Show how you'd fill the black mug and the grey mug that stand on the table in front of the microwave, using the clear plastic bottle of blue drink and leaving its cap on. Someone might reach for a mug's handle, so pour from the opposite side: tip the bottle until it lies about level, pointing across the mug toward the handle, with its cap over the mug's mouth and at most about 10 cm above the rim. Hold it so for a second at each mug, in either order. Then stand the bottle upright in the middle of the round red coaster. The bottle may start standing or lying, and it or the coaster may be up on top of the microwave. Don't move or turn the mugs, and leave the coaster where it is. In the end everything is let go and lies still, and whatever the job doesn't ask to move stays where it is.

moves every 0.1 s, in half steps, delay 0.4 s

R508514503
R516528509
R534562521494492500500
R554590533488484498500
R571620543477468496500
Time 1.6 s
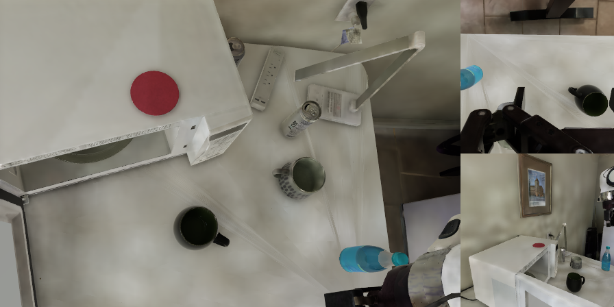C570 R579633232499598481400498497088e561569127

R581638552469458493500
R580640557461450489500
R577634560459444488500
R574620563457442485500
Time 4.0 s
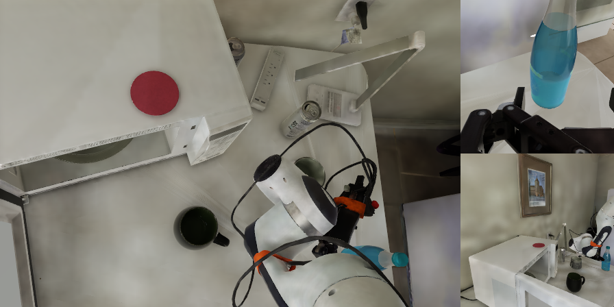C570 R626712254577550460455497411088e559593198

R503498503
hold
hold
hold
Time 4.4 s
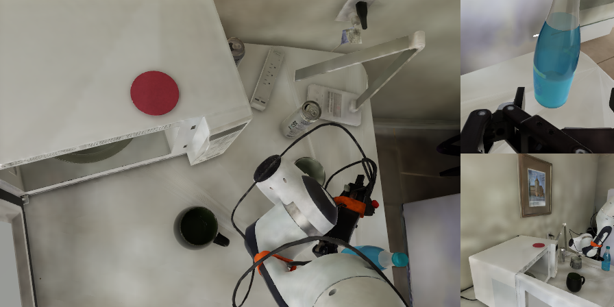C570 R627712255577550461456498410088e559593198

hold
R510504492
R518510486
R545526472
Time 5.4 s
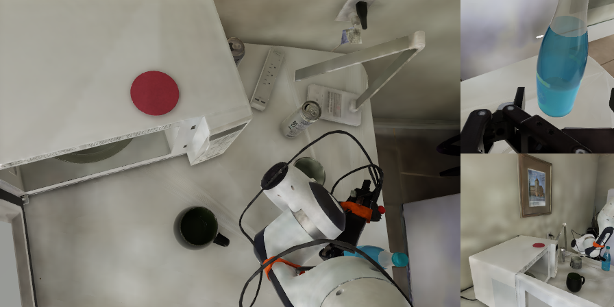C570 R633715253578550462457500410088e561593198

R530528488
R515518494
R508512499
R504508500
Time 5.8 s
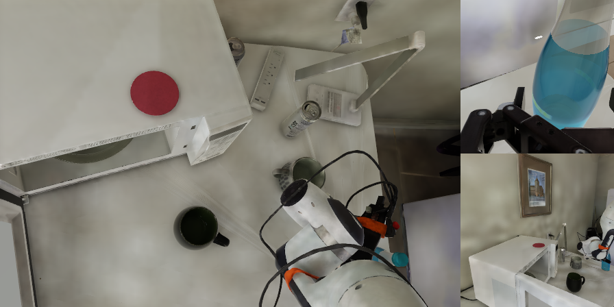C570 R645722246578550462456499410088e565595200

R504506500
R504506500
R504506500
R504506500
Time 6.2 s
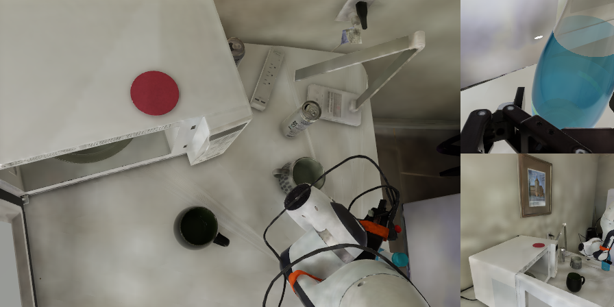C570 R647724245578550462456499410088e566597201

R504506500
R503506501
R501504504
R500502504
R500500506
R500500504
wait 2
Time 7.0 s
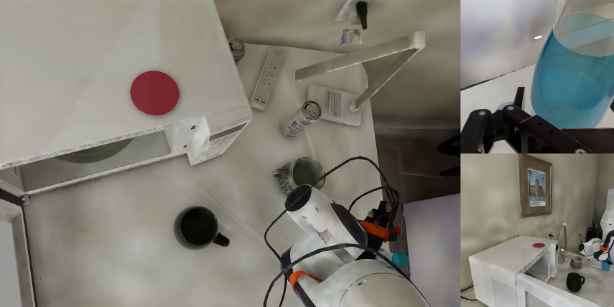C570 R648725244578550462456499410088e567597201

hold
hold
R499498498500502500460
R499498498500502500460
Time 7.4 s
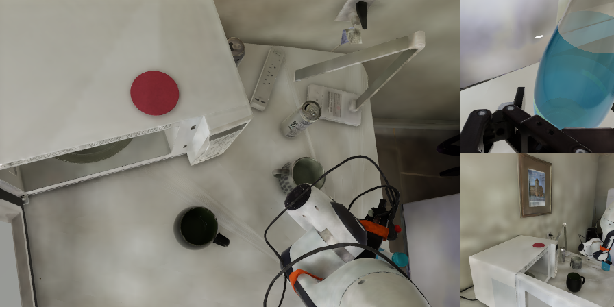C570 R648725245578550462456500410088e567597202

R499498498500502500460
R499498498500502500460
R499498498500502500460
R499498498500502500460
R499498498500502500460
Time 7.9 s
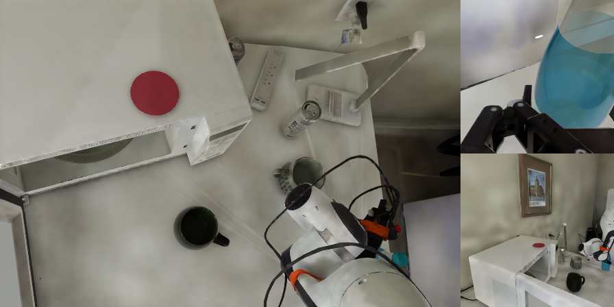C570 R648725245578550462456500410071e567597202

hold
hold
hold
hold
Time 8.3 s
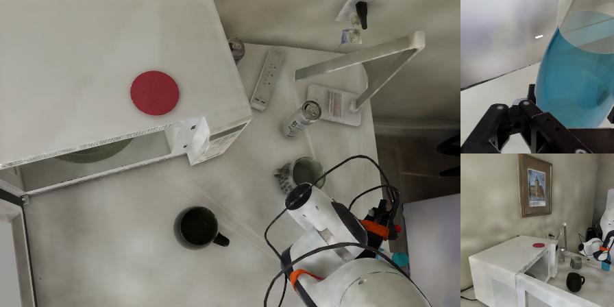C570 R648725245577550462456500410066e567597202

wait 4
R497480499
R496462500
R480422504502498506490
R462388508505498513490
R425364512511496528490
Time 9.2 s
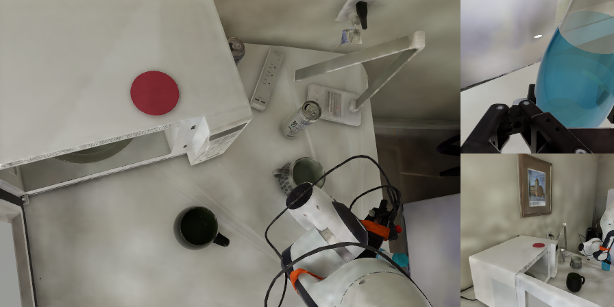C570 R648725245577551461455500411066e567597201

R393356512515494539490
R364368510519492548490
R347384509523492553490
R336410509525490557490
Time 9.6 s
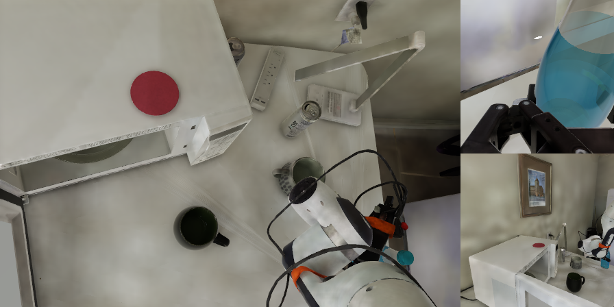C570 R646717248576552461454501411066e567593197

R333430512525490559490
R331452517527490558490
R330464526529488557490
R331476530531488557490
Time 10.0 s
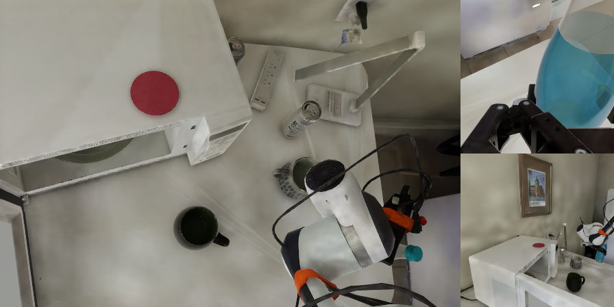C570 R627699253562572468453501412066e564580181

R330482532531488557490
R331490534533490556490
R333494535532490554490
R336500537531492552490
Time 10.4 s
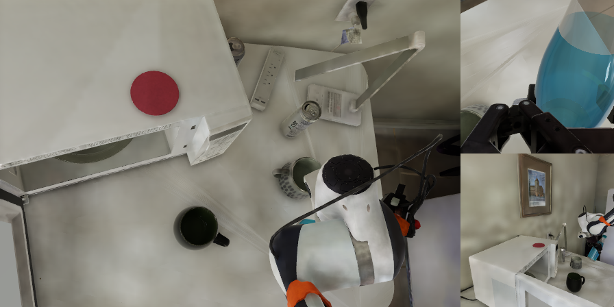C570 R601691257538590478453498412066e562573167

R337504538532492550490
R339510540532492548490
R341514539531494546490
R343520538529494542490
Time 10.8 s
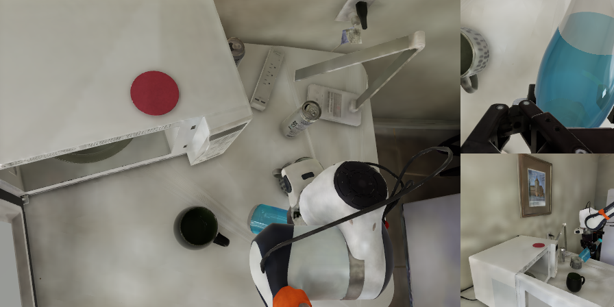C570 R575690263510599491455497411066e560571161

R348526540529496540490
R352538543527496535490
R355548546525496531490
R368556546522496524490
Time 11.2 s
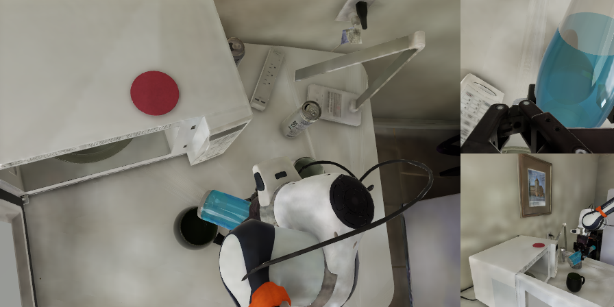C570 R548692269482598504457496410066e558571161

R377560548521498520490
R401558548517498510490
R420554549515498505490
R449544544513498499490
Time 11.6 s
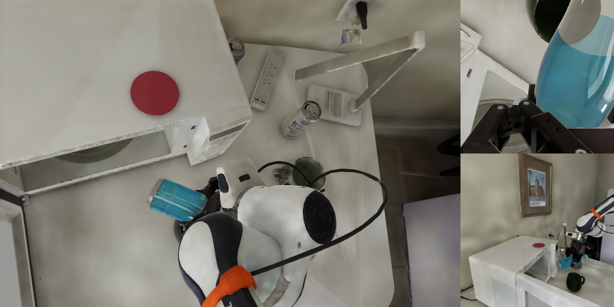C570 R522696273461591513458495409066e554573165

R468534538512500497490
R490520534511500496490
R505510528511500496490
R513504523510500494490
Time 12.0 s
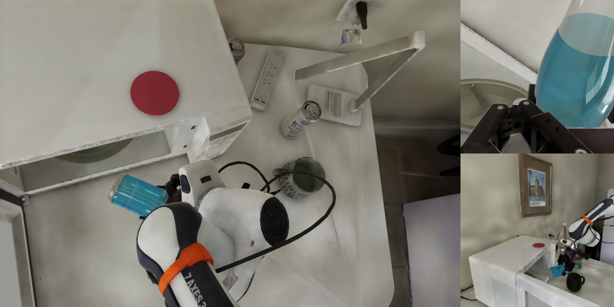C570 R503704276453587516459495409066e550576174

R516502519510500494490
R517502517510500494490
R517502517510500494490
R513504512509500494490
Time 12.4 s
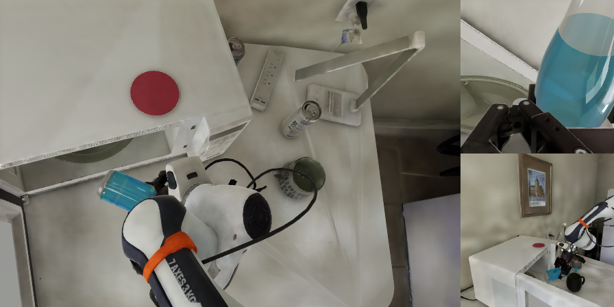C570 R499707278452586517459495409066e548579178

R509504507505500496490
R505504502
hold
hold
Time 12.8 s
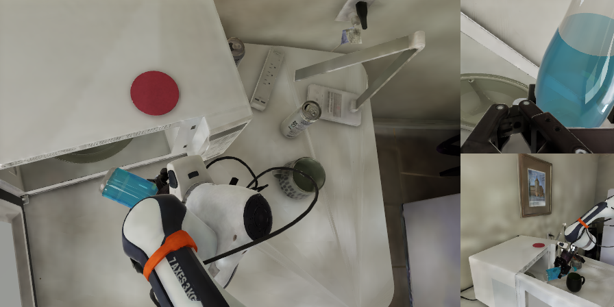C570 R500707280453586519459498409066e548579179

hold
hold
hold
hold
